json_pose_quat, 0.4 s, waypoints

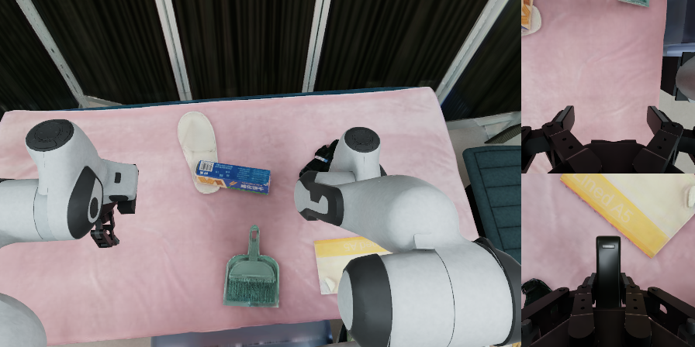R 415 -262 101, -2 0 -100, -69 73 1, 26. L 321 245 286, -5 -2 -100, -100 -1 5, 85. Camera -18 -43 1181, 44 -2 -90, -4 -100 1
{"right": {"position": [0.415, -0.262, 0.101], "rotation": [0.008, 0.369, -0.929, -0.003], "gripper": 0.026}, "left": {"position": [0.321, 0.245, 0.286], "rotation": [0.025, 0.712, -0.702, -0.012], "gripper": 0.085}}

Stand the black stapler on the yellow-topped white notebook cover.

{"right": {"position": [0.317, -0.311, 0.100], "rotation": [0.001, 0.369, -0.930, -0.001], "gripper": 0.000}}
